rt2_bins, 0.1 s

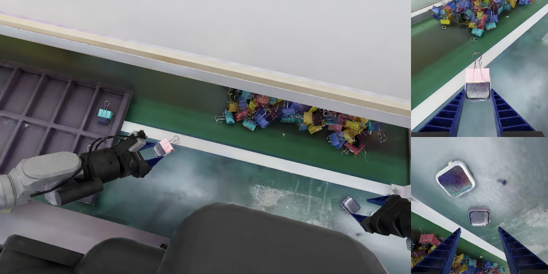R 295 -414 51, 16 20 -97, -78 63 0, 67. L 308 223 84, 57 -55 -61, -68 -73 1, 45. Camera 130 26 876, 31 8 -95, 25 -97 0

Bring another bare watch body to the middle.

0 129 129 125 128 128 128 89 130 137 128 129 128 134 255
